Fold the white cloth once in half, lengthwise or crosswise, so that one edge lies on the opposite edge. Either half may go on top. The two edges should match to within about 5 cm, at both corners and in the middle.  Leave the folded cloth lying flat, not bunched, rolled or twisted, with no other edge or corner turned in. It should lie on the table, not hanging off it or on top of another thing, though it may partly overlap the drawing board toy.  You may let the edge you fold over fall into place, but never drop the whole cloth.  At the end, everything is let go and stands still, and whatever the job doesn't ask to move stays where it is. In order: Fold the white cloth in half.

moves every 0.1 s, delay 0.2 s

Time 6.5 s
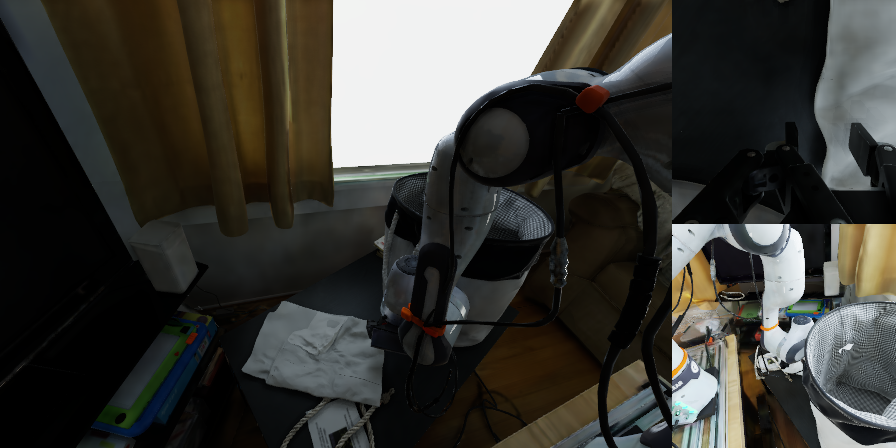C537 R545687344500600500402500521044e558520322

R497519500
R496517500
R496516501
R495514501
R495513501
R495512501
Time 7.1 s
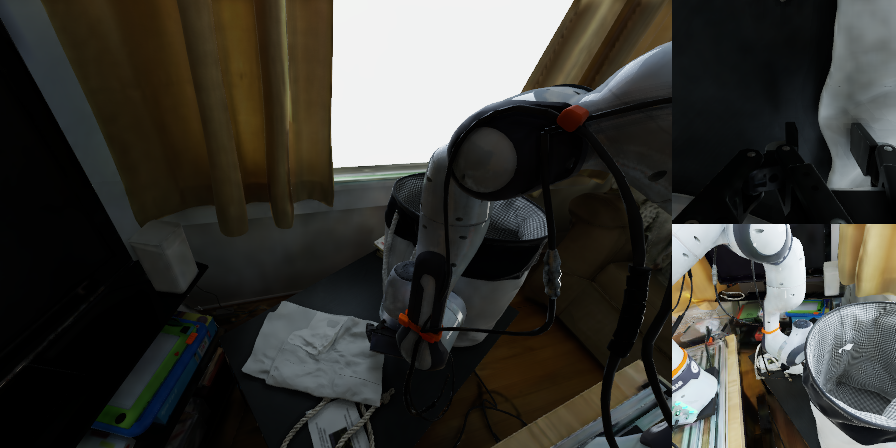C537 R545693344501600500402501521044e558525322

R495512500
R495512500
R496511500
R496508500
R496507499
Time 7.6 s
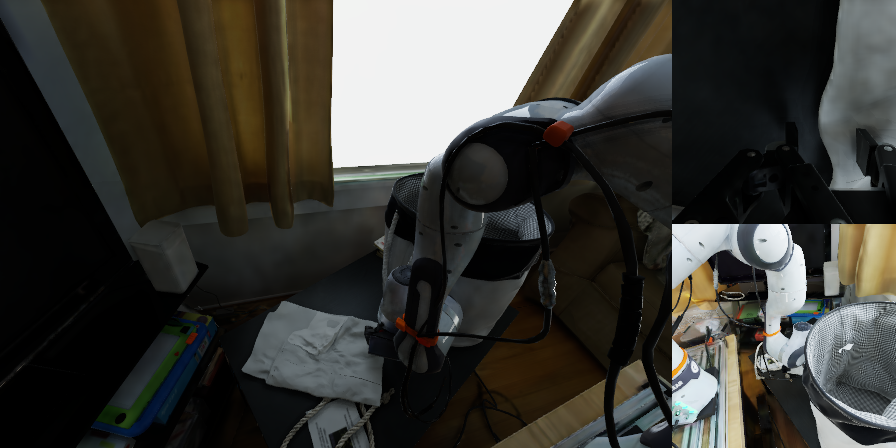C537 R545696345501600500402501521044e557528322

R496506499
R496506499
R496505499
R496505499
R496505499
R497504499
R497504498
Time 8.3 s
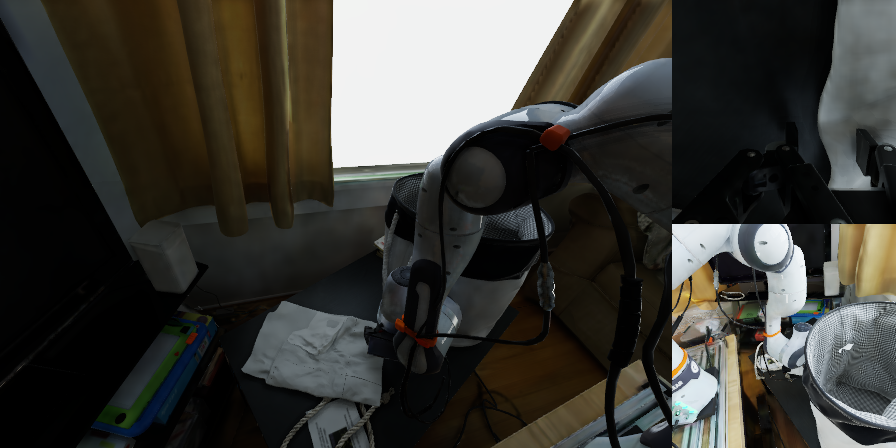C537 R544697345501600500402500521044e557529322

R497504498
R497504498
R497504498
R498504498
R498504498
R498504498
R498504498
R498504498
R498504498499500501460
R499504497499500501460
R500504497499500500460
R505505496498501499469
R509506495498501499479
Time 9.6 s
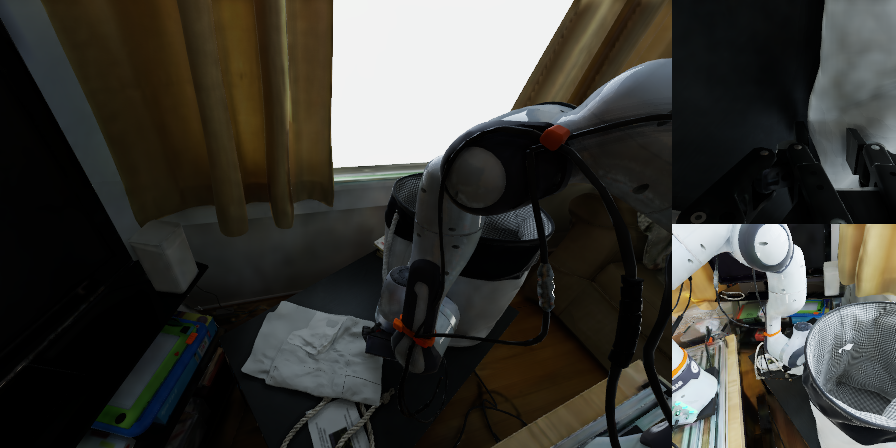C537 R542696346499600501402498521021e557529322

R507505495498500499489
R507505495498500499491
R507505495498500499491
R507505495498500499491
R507505495
R507505495
R507505495
R507505495
R503483496
R498461497
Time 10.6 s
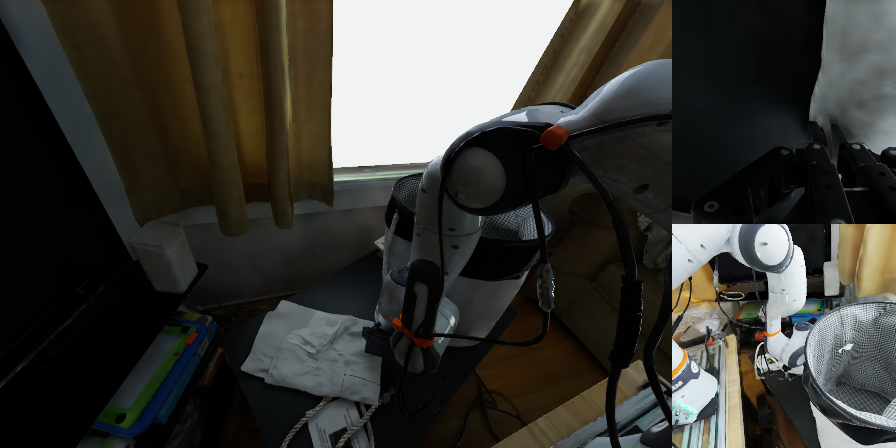C537 R542696346499600501402499521010e557528322

R490441498
R483423499
R478413499497501498491
R487429495497501497491
R487430493497501497491
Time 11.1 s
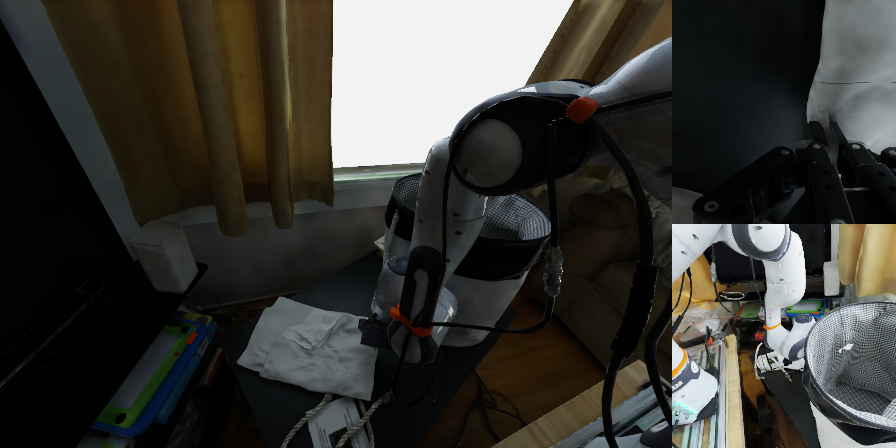C537 R536684349497600502402497521010e557518320

R487431492497502497491
R484426493497502497491
R480420495497503496491
R478417496497503495491
R472421498497503493491
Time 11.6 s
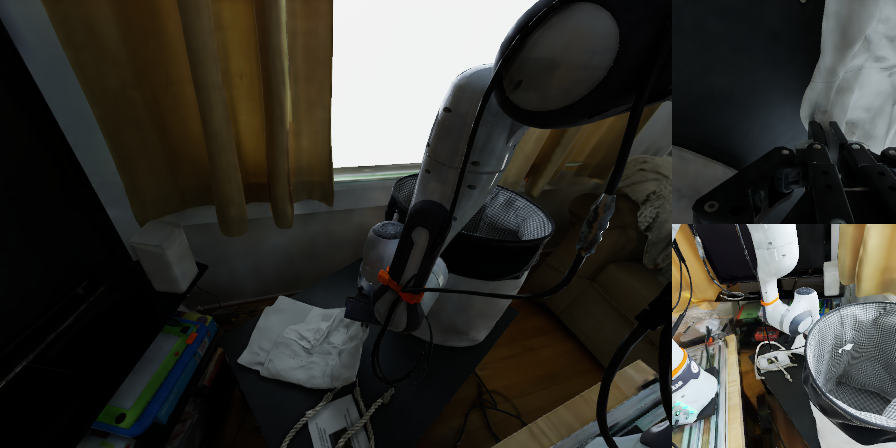C537 R524661351499600501403498524009e559498312

R467428499497503491491
R464450501497503490491
R461472504497502490491
R463489506497501491491
R466506510497501492491
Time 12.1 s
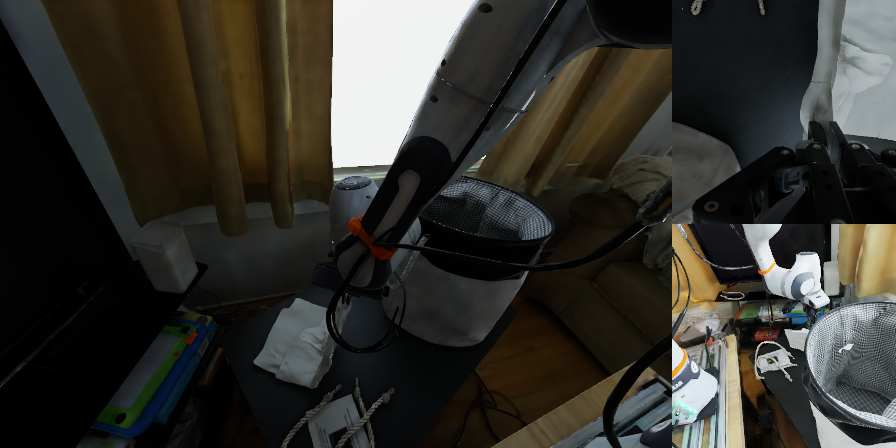C537 R509642351506600498404507526009e558488304

R467518513498501492491
R467525515498501492491
R467530515498501492491
R467532516498501493491
R468532517499500494491
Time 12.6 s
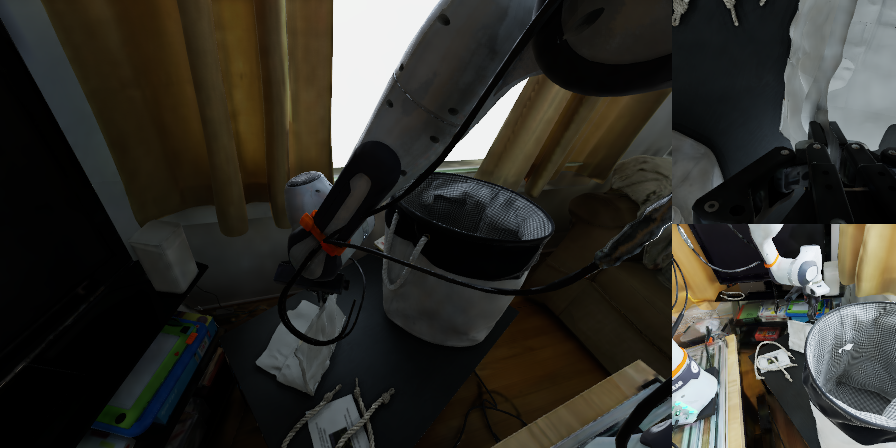C537 R494647352514599495405515526009e550498304

R469533517499500494491
R470534517499501495491
R471532517500501496491
R479523516500501497491
R481518515
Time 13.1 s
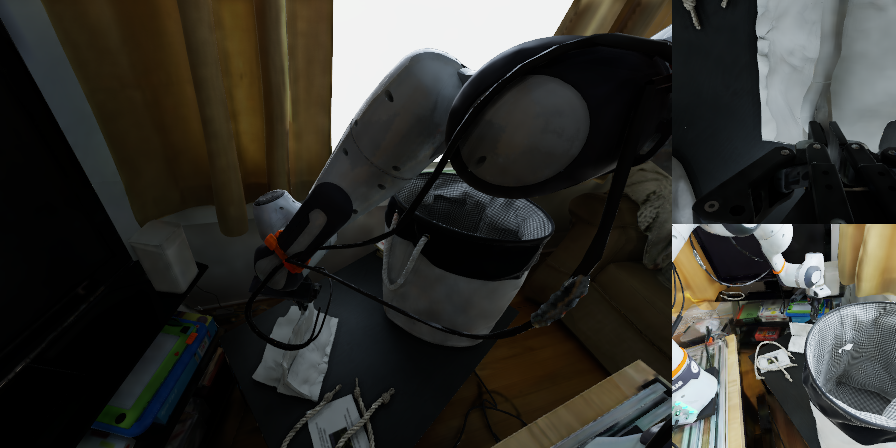C537 R482660355519598494405520526009e542516305

R484512515
R485508514
R486505513
R489503512
R492502511
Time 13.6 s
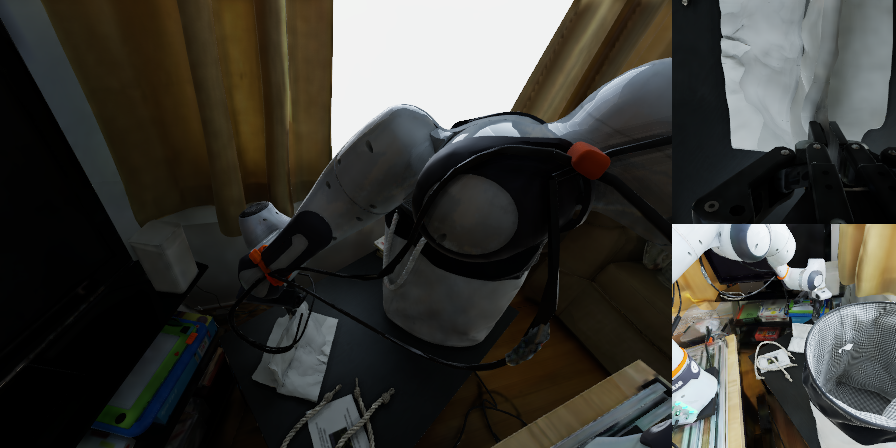C537 R474667357519598494406520526009e540530305

R494501511
R495501510
R496501510
R496501510
R499500509
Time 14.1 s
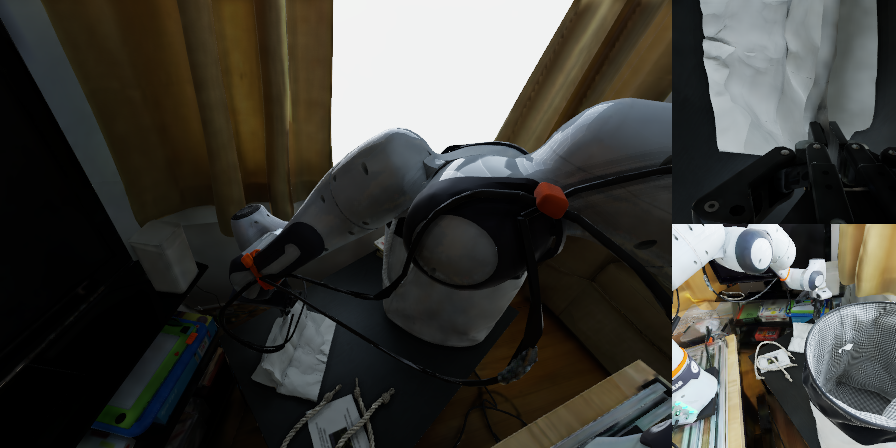C537 R470670358520598494406520526009e539538304

R501498509
R504497508
R505496507
R506495507
R506495507
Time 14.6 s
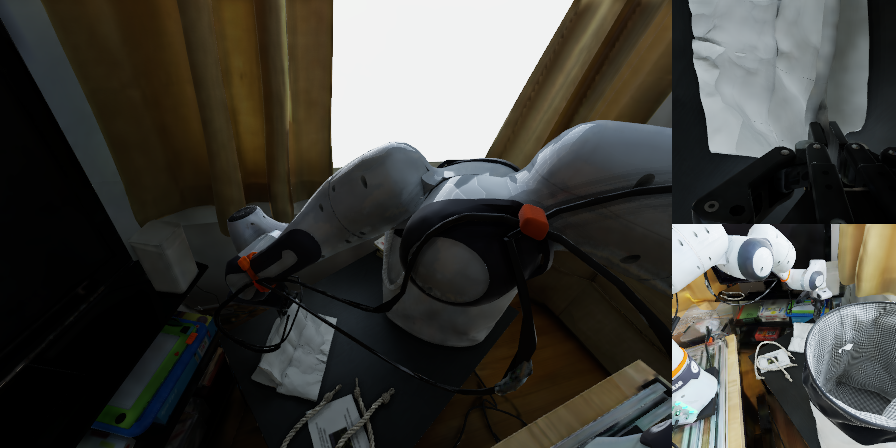C537 R468671359520598494406520526009e539542304

R506495507
R505496506
R504497505
R503498502
hold
